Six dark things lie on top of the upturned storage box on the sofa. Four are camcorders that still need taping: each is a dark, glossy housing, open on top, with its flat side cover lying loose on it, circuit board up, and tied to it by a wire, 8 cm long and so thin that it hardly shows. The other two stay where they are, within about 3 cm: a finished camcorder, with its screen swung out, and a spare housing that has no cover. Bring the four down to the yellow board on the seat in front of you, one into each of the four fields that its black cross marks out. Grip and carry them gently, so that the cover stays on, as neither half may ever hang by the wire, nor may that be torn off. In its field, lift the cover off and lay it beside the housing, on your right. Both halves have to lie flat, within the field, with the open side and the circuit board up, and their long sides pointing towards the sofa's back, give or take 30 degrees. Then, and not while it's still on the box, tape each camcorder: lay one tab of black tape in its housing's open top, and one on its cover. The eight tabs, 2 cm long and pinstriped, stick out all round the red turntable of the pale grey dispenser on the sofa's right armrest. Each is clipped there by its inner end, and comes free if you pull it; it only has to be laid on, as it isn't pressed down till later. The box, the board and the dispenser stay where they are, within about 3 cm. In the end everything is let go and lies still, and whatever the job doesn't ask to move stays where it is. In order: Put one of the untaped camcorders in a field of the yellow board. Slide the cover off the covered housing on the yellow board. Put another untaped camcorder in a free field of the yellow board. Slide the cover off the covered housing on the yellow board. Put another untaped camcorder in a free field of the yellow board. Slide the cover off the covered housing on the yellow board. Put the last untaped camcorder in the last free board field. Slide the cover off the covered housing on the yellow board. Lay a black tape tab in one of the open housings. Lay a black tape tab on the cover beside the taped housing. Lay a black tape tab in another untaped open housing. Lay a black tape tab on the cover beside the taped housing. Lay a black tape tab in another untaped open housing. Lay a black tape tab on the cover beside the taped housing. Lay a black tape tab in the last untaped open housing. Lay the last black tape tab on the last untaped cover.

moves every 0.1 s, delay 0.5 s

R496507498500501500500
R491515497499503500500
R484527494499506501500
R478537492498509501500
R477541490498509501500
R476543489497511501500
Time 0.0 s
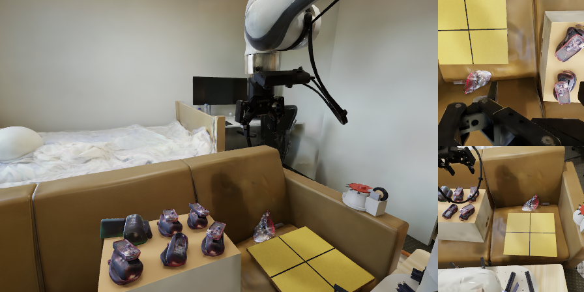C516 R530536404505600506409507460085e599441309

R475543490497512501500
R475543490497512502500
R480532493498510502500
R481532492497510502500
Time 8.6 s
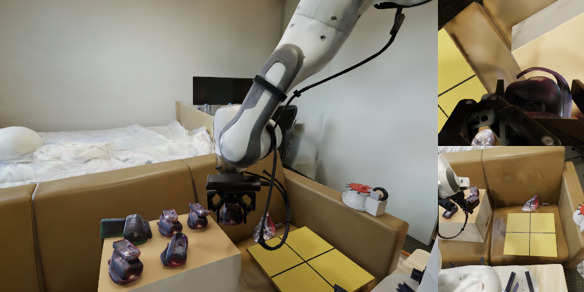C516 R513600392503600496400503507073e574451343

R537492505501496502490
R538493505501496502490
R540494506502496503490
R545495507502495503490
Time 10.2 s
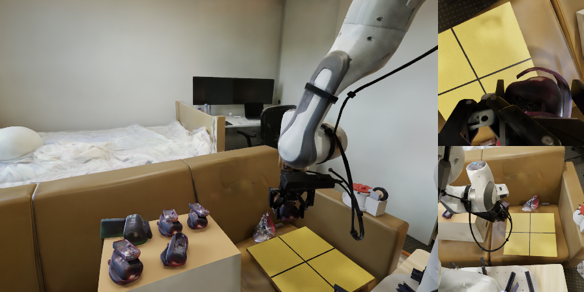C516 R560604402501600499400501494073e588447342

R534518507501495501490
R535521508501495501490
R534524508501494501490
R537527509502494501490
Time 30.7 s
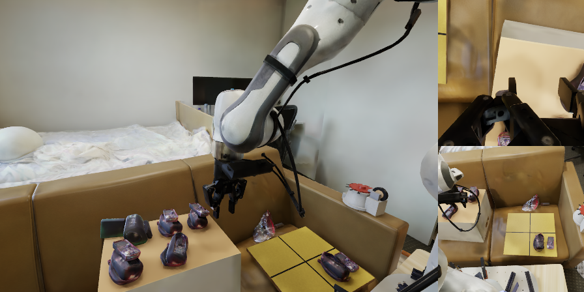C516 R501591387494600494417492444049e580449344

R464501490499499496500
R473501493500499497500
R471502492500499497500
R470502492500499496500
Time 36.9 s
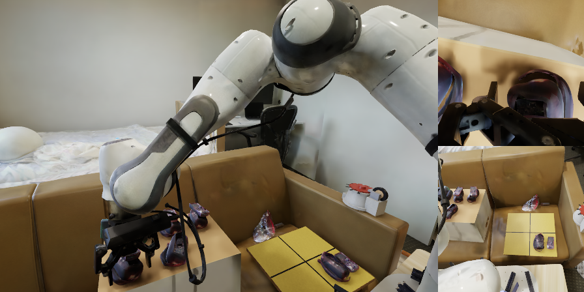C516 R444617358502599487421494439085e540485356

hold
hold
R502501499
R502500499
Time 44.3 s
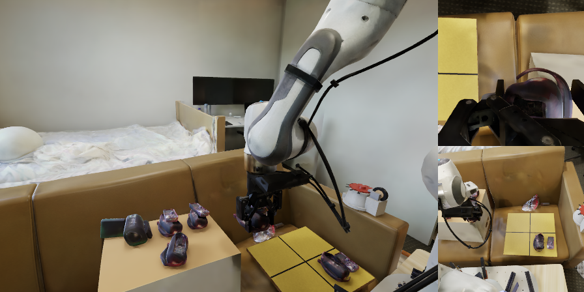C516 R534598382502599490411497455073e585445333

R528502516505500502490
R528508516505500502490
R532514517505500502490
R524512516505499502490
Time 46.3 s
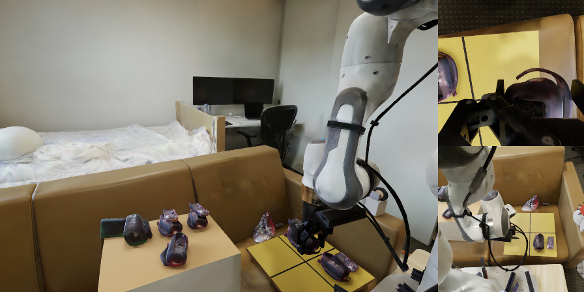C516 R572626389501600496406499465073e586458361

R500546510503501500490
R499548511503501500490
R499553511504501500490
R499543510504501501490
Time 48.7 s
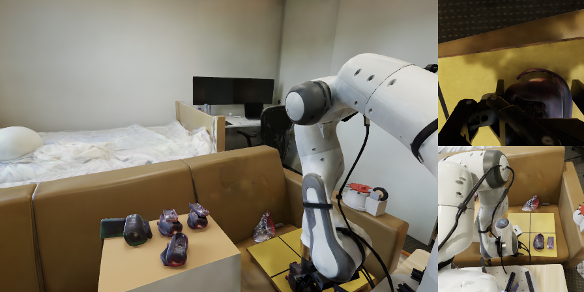C516 R576672389502600498405501470072e568506389

R498504503
R499502502
hold
hold
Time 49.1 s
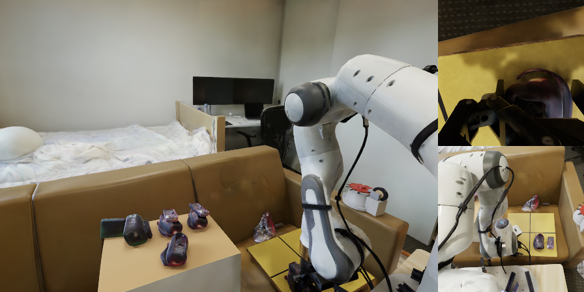C516 R575673390501600499405501470072e568508389

hold
hold
hold
hold
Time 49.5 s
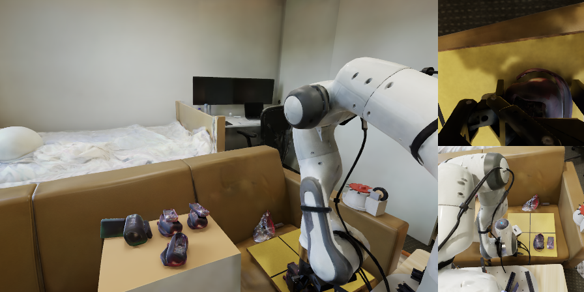C516 R575674390500600500405500469072e568509389

R500499500500500500514
R500499500500500500513
R500498500500500500513
R500498499500500499507
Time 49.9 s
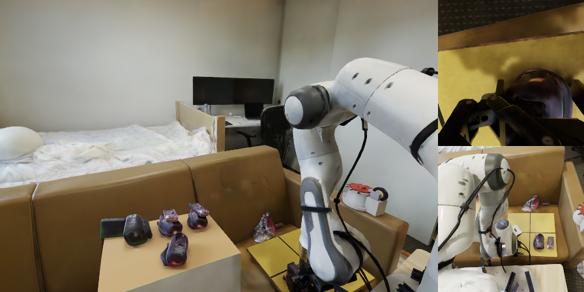C516 R575674390500600500405500469072e568509389

hold
hold
R501492498
R501485497
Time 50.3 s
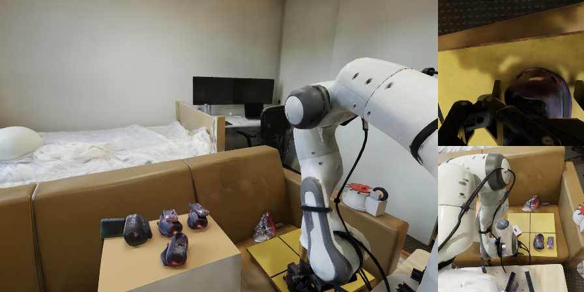C516 R575674391500600500405500469086e568509389

R502469494
R504454491
R504448494499497501500
R504448497498495503500
R500459511496491506500
R499471524494489508500
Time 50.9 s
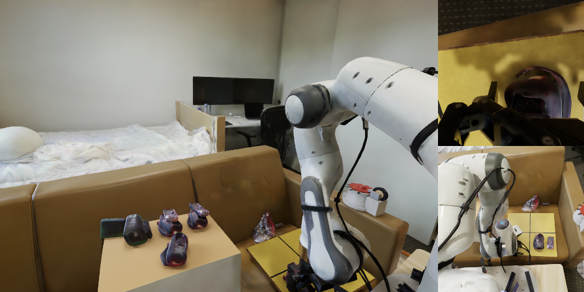C516 R575672391500600500405500469085e569506389

R497483536493488509500
R497491542494488509500
R497496541495488508500
R498500528497491505500
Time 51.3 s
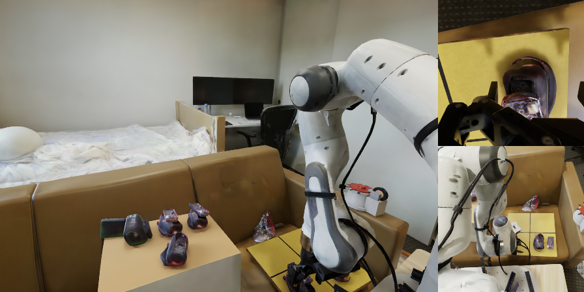C516 R573660391497600500406497465085e575496387

R496506519497493504500
R493512512497493503500
R491515509496493503500
R492517508497494503500
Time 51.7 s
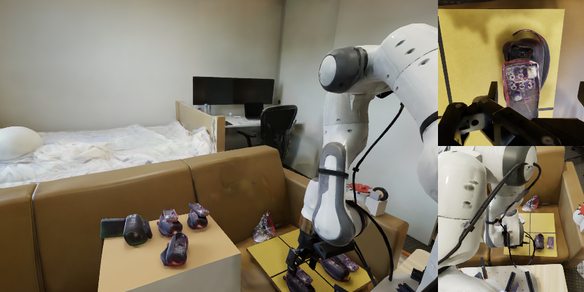C516 R572655403486599494412485455085e595489388

R496519505497496502500
R498519502498498501500
R498520499e500519507
R497519498
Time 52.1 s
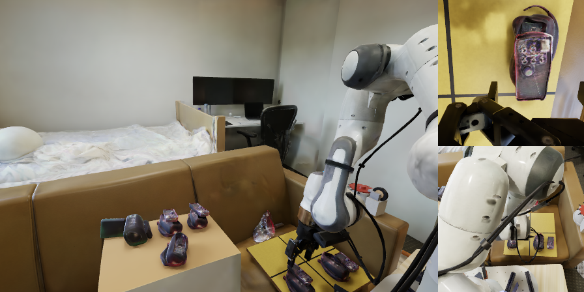C516 R571655407483598491415481450085e605490389

R497519498
R498516499
R498513500
R499510500
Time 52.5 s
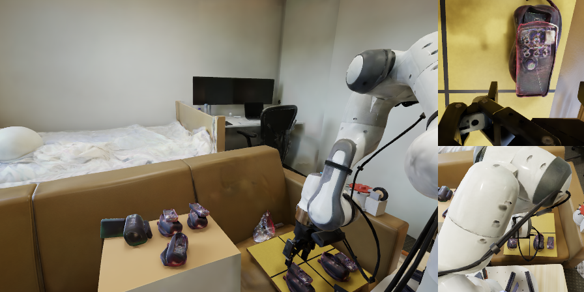C516 R570658409481598490417479449085e609493390

R499509500
R500508500
R501506500
R501504500
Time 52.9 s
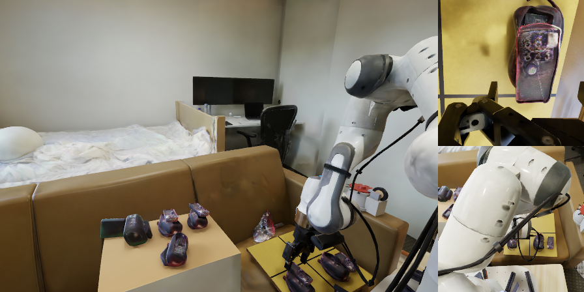C516 R569660408481598489417478448085e609495391

hold
hold
hold
R500498500
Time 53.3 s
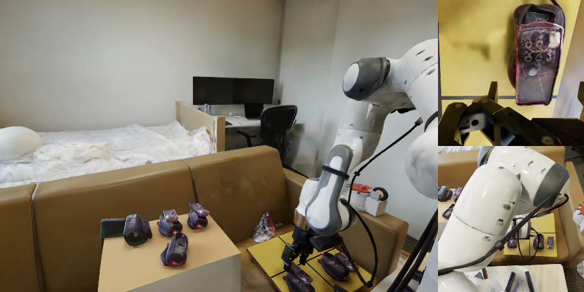C516 R569662408481598489418478448085e608497392

R500498500
R500498500
R500498500
R500498500
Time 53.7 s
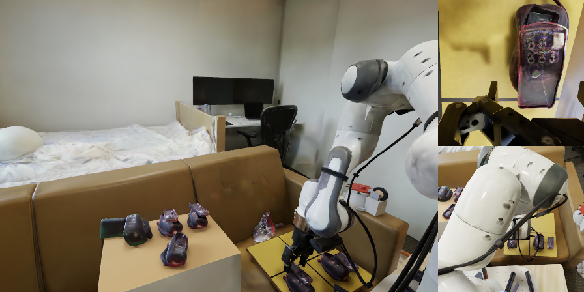C516 R569663408482598488417479448085e607498392

R500498500
R500498500
R500498499
R500498499
R500498499
R500498499
R500498499
R500498499
R500498499
R500498499
R500498499
R500498499500499500460
R500499499500499500460
R500499500500499500460
R500500500500499500460
R500500500500499500460
R500500500500499500460
R500500500500499500460
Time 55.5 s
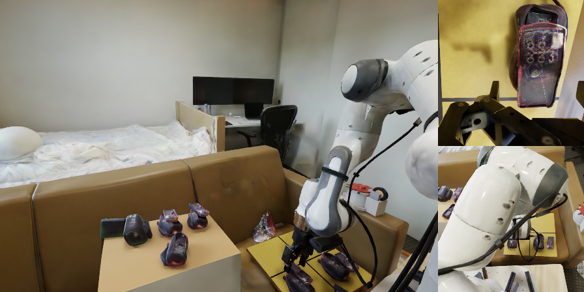C516 R569663408482598489417479448073e607497392

R500500500500499500460
R500500500500499500460
R503496501500500500460
R505491502
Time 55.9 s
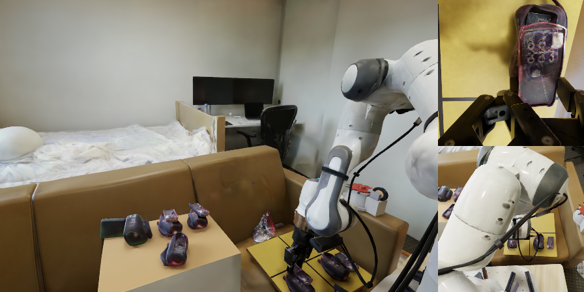C516 R569663408482598489417479448043e607497392

R515491504501503497490
R523491506502506494490
R531495507504509491490
R533498508505511489490
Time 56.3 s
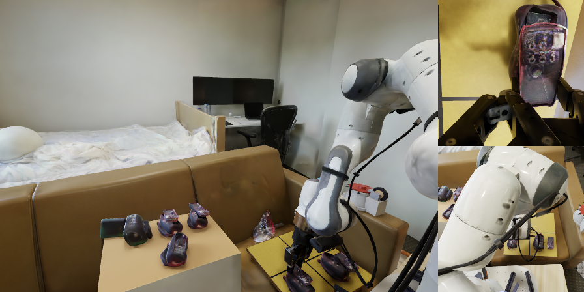C516 R569662408482598489417479448043e607496391

R531502508506512488490
R529504509506512488490
R523512508505510490490
R518518507503508492490
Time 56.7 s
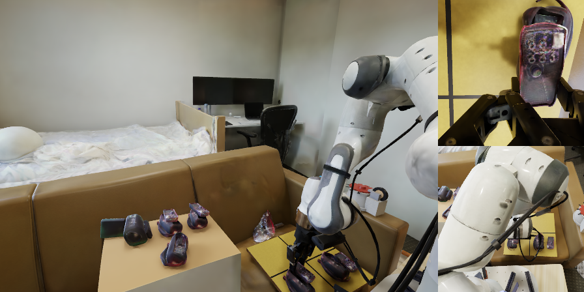C516 R576661410486599492414484451042e604494391

R512519505502506495490
R508523504502504498490
R506526504502503499490
R504527505
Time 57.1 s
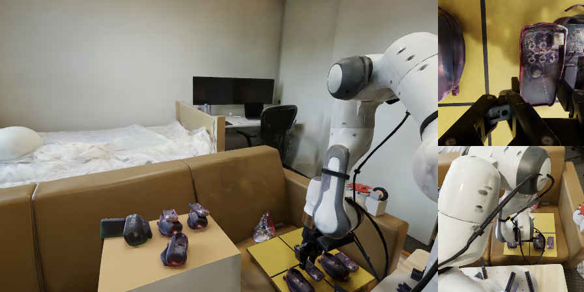C516 R584661412496600497409495458042e595494391

R503526505
R502523506
R501522506
R502521506
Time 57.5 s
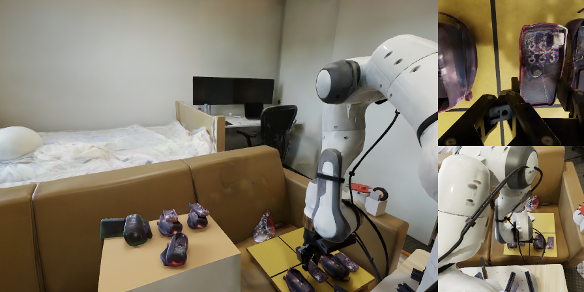C516 R586664412500600498408499461042e589496391

R502521505
R502521505
R502518505
R502516505
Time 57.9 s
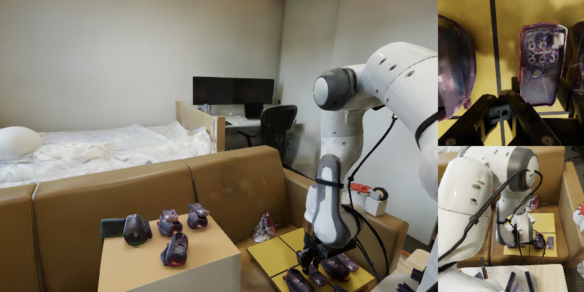C516 R586667412500600499408499461042e589499392

R502513505
R502512505
R502512504
R502511504
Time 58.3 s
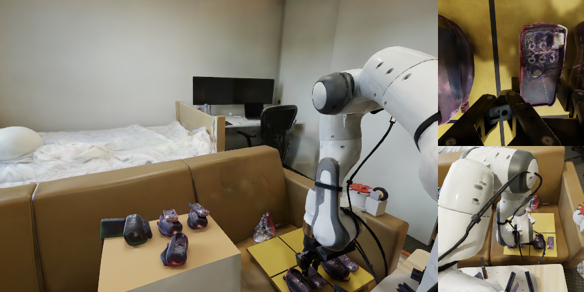C516 R586670412500600499408499461042e588502393

R502511503
R501508502
R500505501
hold
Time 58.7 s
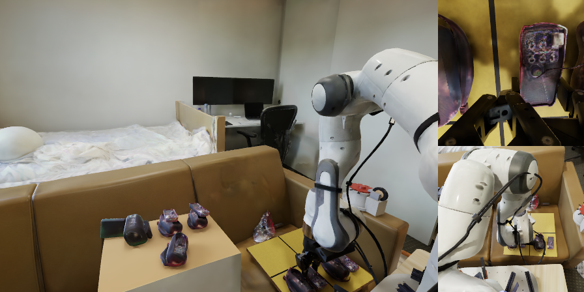C516 R586671412500600499408499461042e588503393

hold
hold
hold
R500499501500500500514
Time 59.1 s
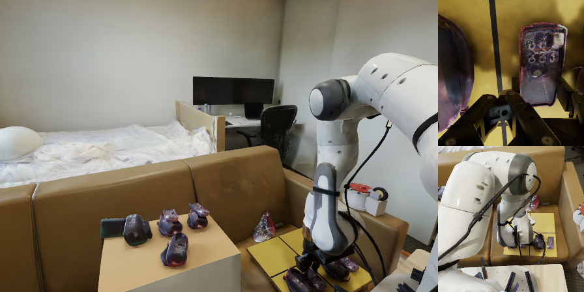C516 R586673413500600500407500462042e587505394

R500499501500500500506
R500499501500500500506
hold
R501491498
R501482498
